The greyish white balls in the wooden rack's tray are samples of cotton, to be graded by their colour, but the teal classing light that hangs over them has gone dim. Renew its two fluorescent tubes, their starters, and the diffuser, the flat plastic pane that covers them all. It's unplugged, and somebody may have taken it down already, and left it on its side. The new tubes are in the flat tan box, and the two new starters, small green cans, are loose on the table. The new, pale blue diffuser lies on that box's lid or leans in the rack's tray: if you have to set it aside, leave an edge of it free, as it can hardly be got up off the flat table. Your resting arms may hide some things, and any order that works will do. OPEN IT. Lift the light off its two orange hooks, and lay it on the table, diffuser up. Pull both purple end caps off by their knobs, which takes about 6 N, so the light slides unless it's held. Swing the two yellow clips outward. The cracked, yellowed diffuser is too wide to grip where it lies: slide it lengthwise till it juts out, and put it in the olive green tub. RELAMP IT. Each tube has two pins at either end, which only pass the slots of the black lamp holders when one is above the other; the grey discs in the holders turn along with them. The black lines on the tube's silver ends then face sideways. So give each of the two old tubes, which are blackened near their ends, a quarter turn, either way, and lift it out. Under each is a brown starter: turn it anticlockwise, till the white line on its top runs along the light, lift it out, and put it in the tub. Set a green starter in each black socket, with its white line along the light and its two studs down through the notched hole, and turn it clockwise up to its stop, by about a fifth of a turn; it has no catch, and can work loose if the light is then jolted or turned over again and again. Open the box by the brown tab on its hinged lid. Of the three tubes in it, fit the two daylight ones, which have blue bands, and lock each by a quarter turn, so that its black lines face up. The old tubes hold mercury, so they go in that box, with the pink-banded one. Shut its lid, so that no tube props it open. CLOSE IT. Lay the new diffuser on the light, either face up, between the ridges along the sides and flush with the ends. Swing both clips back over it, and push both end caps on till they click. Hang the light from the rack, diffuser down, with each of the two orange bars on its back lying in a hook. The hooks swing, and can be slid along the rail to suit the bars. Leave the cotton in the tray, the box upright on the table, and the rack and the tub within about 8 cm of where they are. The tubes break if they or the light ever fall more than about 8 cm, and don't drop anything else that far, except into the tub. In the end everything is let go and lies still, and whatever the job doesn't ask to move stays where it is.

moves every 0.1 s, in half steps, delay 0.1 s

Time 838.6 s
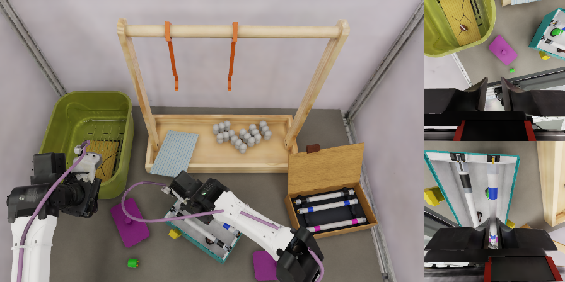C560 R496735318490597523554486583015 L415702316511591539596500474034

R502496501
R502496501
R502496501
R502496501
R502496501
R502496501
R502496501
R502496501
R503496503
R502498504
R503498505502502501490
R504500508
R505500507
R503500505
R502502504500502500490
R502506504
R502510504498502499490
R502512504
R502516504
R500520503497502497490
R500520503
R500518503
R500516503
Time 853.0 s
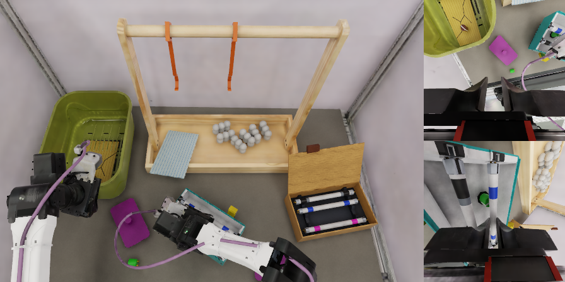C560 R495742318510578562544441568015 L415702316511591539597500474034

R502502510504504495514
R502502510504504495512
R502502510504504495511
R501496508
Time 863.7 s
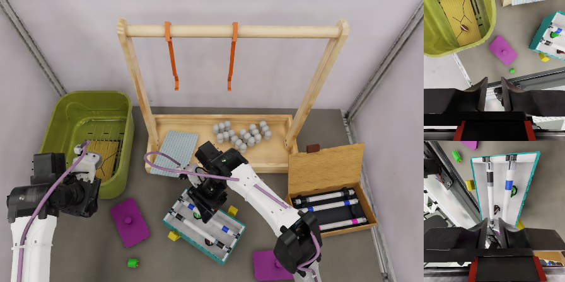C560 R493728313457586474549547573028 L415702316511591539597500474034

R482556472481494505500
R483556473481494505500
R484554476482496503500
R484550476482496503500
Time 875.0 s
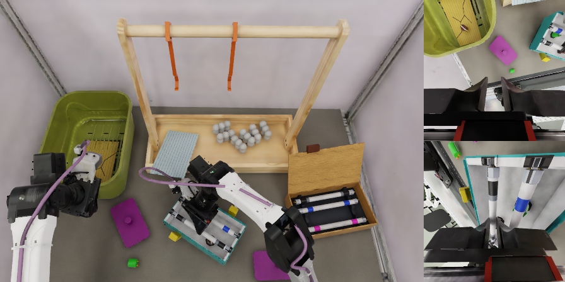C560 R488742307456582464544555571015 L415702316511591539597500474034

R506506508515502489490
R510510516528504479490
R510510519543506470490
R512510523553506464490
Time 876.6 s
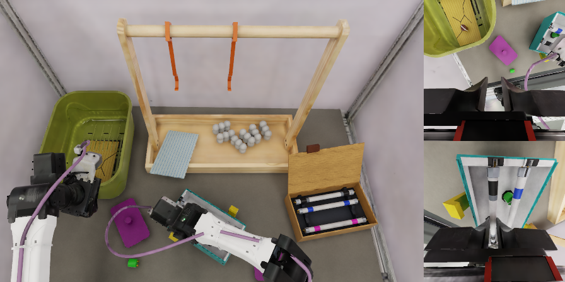C560 R488742307498595531551474582015 L415702316511591539597500474034

R506504508510504491490
R506504508505504494490
R505504507505504494490
R508496506505504494490
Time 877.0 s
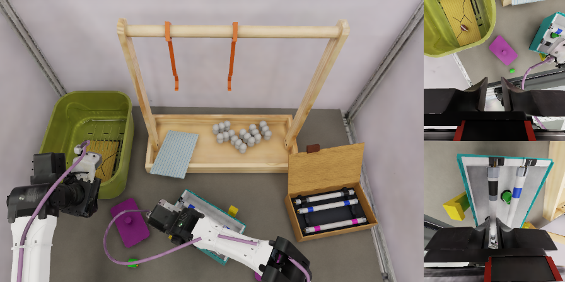C560 R488742307500594535550470581015 L415702316511591539597500474034

R509488505505504494490
R508480506504504495490
R506472505504504495490
R505472507
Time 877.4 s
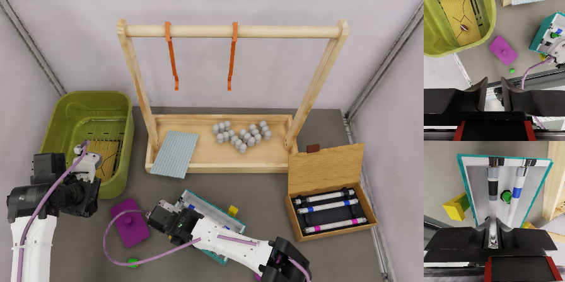C560 R488742307501593536549469581015 L415702316511591539597500474034

R505472507
R504474508
R504474508
R504474508
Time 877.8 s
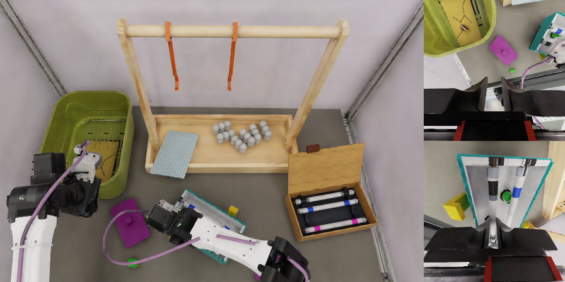C560 R488742307501594535549469581015 L415702316511591539597500474034

R504474508
R504478508
R502482507
R503490505
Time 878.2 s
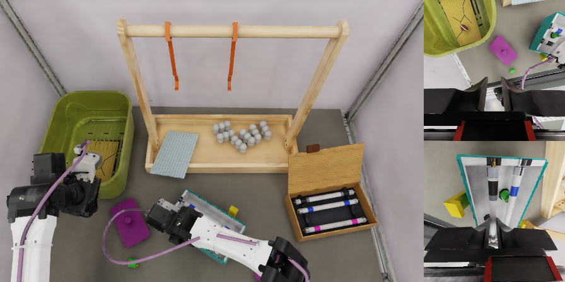C560 R489740307502593536549468581015 L415702316511591539597500474034

R502492507
R501496506
R501496506
R501496506
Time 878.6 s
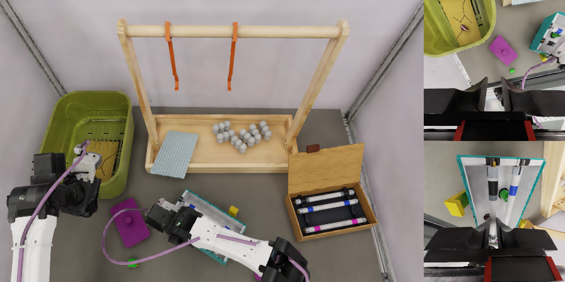C560 R489739307503593536550467580015 L415702316511591539597500474034

R502496504
R500496503
R500496503
hold
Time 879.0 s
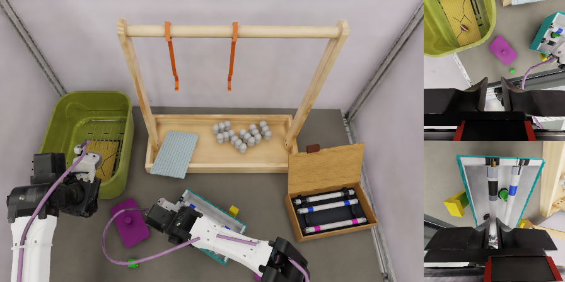C560 R489739307503593537550467580015 L415702316511591539597500474034

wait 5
R504486498498498499490
R511474496498498496490
R511462496497500497490
R509456495
R515450497499512504490
R520444501500522510490
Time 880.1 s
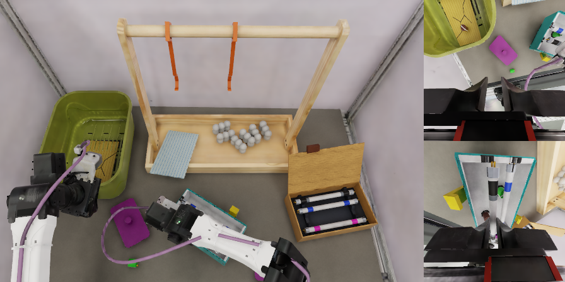C560 R490734308505593537550465580015 L415702316511591539597500474034

R536458507502536517490
R551472511504546524490
R559490507502548523490 L526508490500496500500
R558508502500544518490 L554516482498492499500
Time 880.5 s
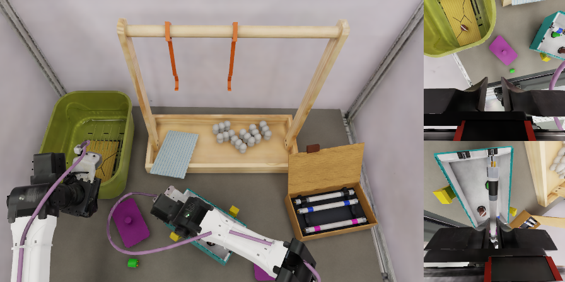C560 R498727310506592539566467568015 L415702316511591539597500474034

R544518500499540517490 L576526475497486497500
R523522498497528513490 L559518479498486499500
R523520498497526513490 L554516482500484500500
R523516498498526514490 L555518481500488500500
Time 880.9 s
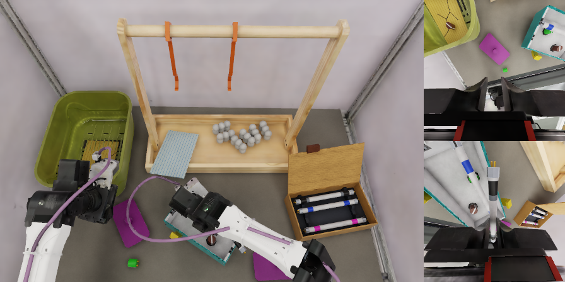C560 R505727311509592539578469555015 L426705312512592537597498475034

R537518497498530514490 L572526476497492500500
R528514497498524514490 L560520477498494499500
R527514499498526514490 L558518483500492500500
R527516499498526514490 L562520484500494500500
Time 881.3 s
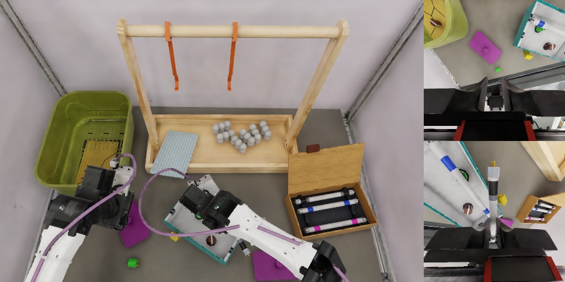C560 R511728311511592538584471545015 L436708308513593534596497473034

R533520498497528513490 L573524480500498500500
R527520496495524512490 L562522484
R528518497497524513490 L561524489497496500500
R527520496496526515490 L565526491496498502500
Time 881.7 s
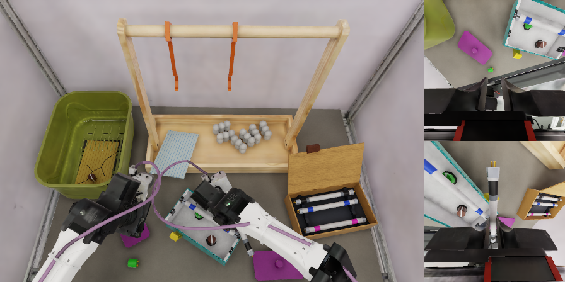C560 R517728312513592538590473534015 L447710304515593532595496469034

R534522494496528515490 L579532490495502503500
R525520495496524515490 L569528492496504502500
R522520495497524516490 L566526495497504503500
R524522494496524517490 L569524498497504503500
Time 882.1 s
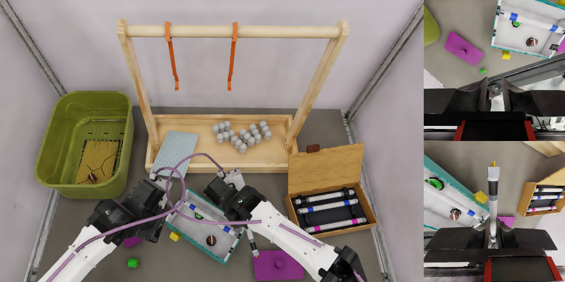C560 R525728313516592537595476520015 L460715301516595527593495464034

R531522494496528517490 L582528495496508505500
R522522495494524516490 L569520498497506503500
R519520495494524516490 L572514500499508502500
R519524493493524518490 L574510502499510502500
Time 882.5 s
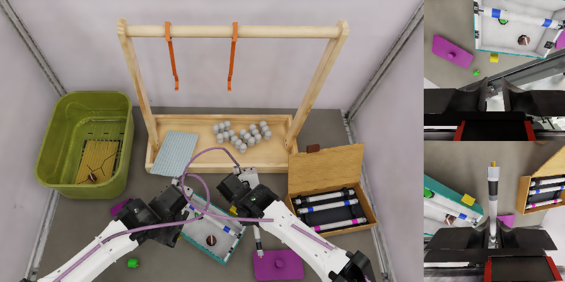C560 R531728314518591536597478508015 L469720299514597521591496458034

R528526492493528518490 L587514499497516503500
R519524490493522518490 L569514498497512503500
R519522493496522517490 L568518494496516505500
R519524493495524519490 L570518491496520505500
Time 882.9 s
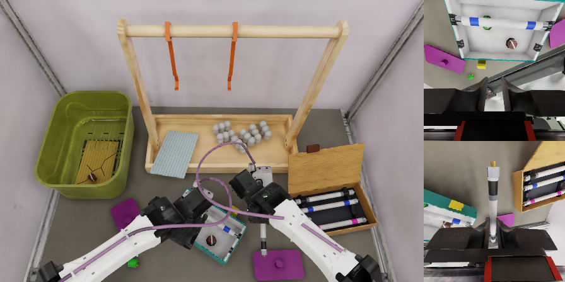C560 R538729315520592534598481494015 L480723298513598517587497451034

R526526493495528519490 L584520489495528506500
R541526498495536522490 L588528488491540511500
R550526500496542523490 L583532494490548512500
R551526498498542524490 L563534521493550512500
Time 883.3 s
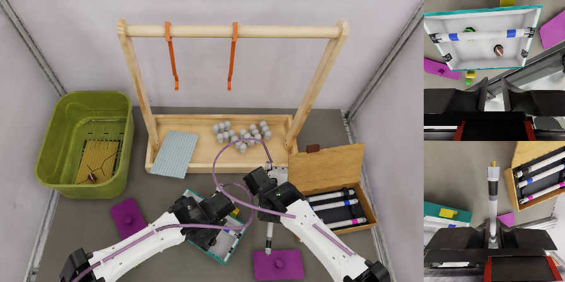C560 R545729316521592532597485479015 L493727298512598514580498441034

R547526500498542524490 L544536541494552511500
R527524499496530523490 L522528539495542509500
R527526502498532524490 L502544523495526509500
R534526503498536524490 L486562504495510509500
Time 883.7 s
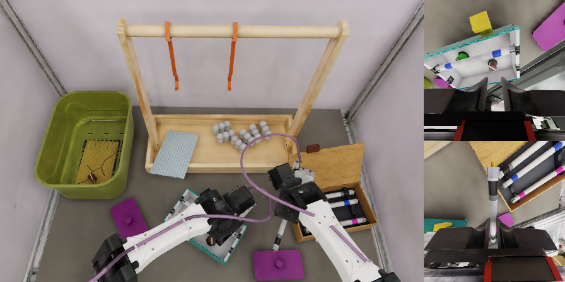C560 R557730317523593529590491458015 L502734303511599509567499425034

R521526499498528522490 L485552496495504506500
R528524500499532523490 L489540494495502506500
R529524503501532524490 L500516500
R543526505501540527490 L502508501
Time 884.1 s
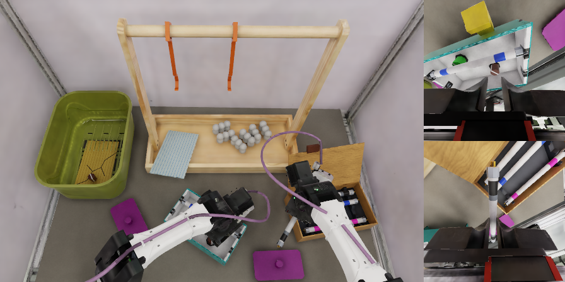C560 R565731317523594525581495442015 L500740303508599507565500424034

R556526508501546527490 L497508500
R553526508501546527490 L497508500
R548526508503546528490 L498508499
R548528511503546528490 L498506499
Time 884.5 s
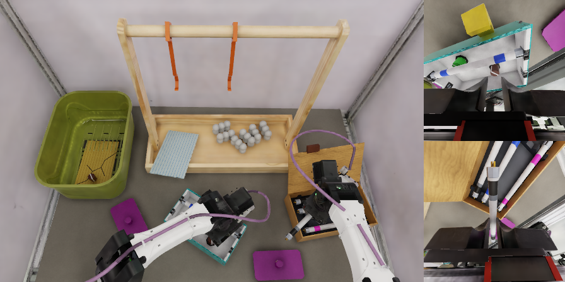C560 R579731318524595521561502421015 L500740303507600507565500424034

R548530514503546528490
R549530520504546527490
R550528524505546528490
R548526532508540525490
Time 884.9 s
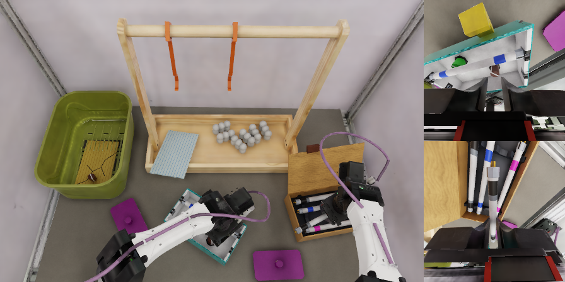C560 R589733317522596515541505409015 L500741303507600506564500423034

R543522539511534522490
R533522538513526519490
R515520536512516517490
R503524531511508515490
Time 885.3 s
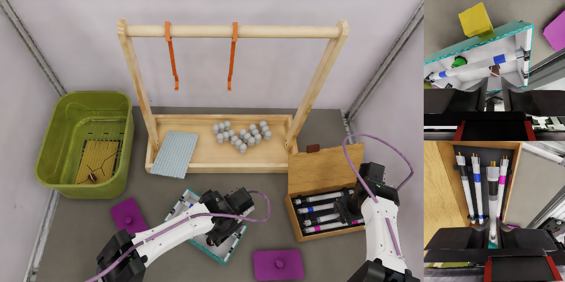C560 R599735319521597512523507403015 L500741303507600506564500423034

R494530529508504515490
R491536529507500514490
R491540524504500514490
R489542519504500514490
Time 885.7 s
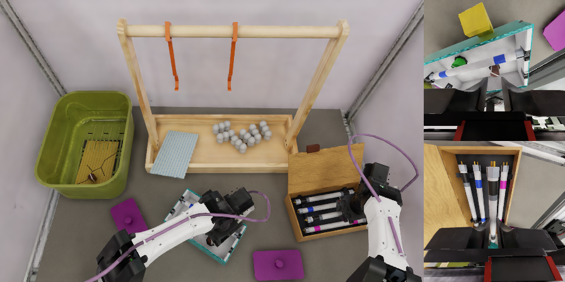C560 R601737321521597514519510402015 L500741303507600506564500423034

R486544514503500513490
R485546511501500514490
R484546507500498516490
R484542507500498516490
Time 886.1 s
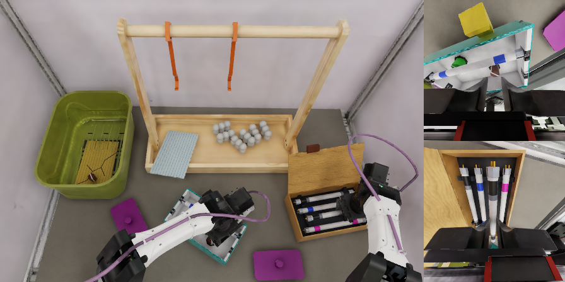C560 R602739322521597514519511402015 L500741303507600506564500423034

R482536506501498514490
R479532506501498514490
R479532506500496513490
R478530505500496513490
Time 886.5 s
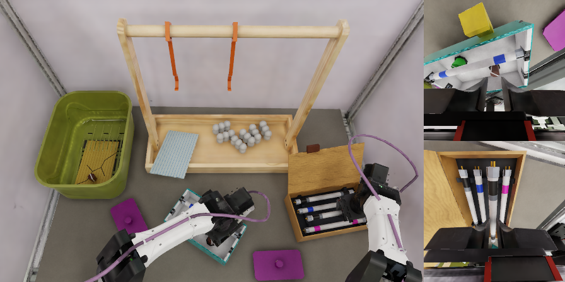C560 R603740322521597514518511402015 L500741303507600506564500423034

R481528505500498513490
R485518503500498510490
R491506505502498507490
R496498505
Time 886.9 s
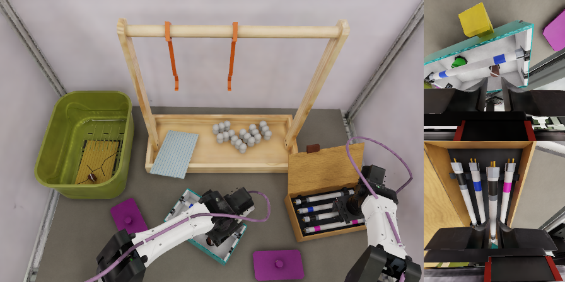C560 R600744322515598514518511402015 L500741303507600506564500423034

hold
hold
hold
hold
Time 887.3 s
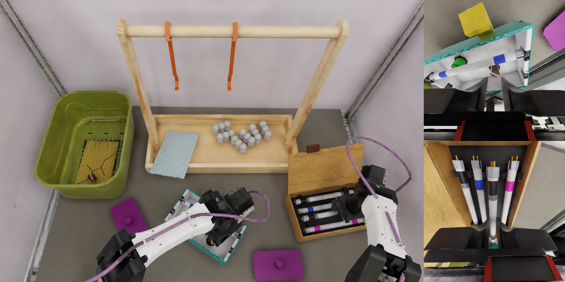C560 R600744323514598515519512403015 L500741303507600506564500424034

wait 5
R506512505503500497490 L505512504503484497500
R511526515504500495490 L509524508502468494500
R511536515 L505536504503474497500
R511546512 L502540504501484498500
R509548502498500499490 L505526504503492497500
R508546499497500500490 L508516506503496497500
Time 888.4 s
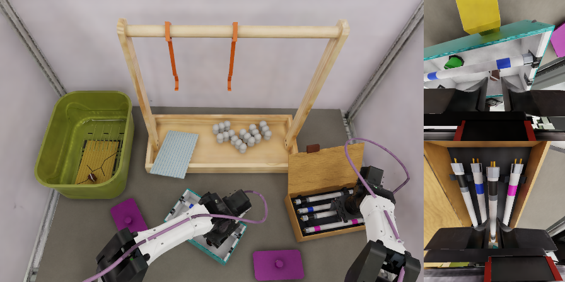C560 R600748324514598515518513403015 L499746302506600505571499429034

R507532501 L509506508504496498500
R504522501 L509504508504496498500
R502512501 L508504506
R502508501 L508504506
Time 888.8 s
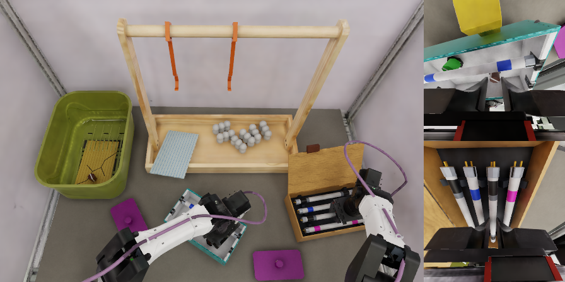C560 R601752324514598514517512402015 L499747302506600505571499430034

R500508500 L508504506504498498466
R500508497 L506504505503498500466
R500506497 L502504504503498500478
R498504499 L502502504502500501478
